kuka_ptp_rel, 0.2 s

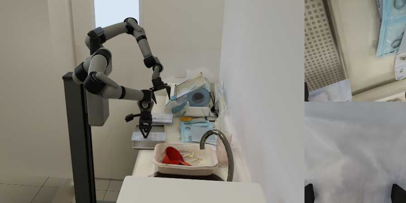R joints -40 74 -59 -128 -52 -45 -62, 286 -184 66, -1 0 -100, -6 100 0, 65. L joints -110 33 -113 -111 -120 -24 9, 365 25 185, 32 -27 -91, 94 -3 34, 82. Camera 463 -1760 829, -8 94 -34, 100 9 0

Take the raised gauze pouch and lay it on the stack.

R: PTP_REL {A1 -0.30, A2 -0.12, A3 -0.01, A4 -0.05, A5 0.22, A6 -0.09, A7 -0.03}
R: GRIP(60.0)
L: GRIP(83.2)
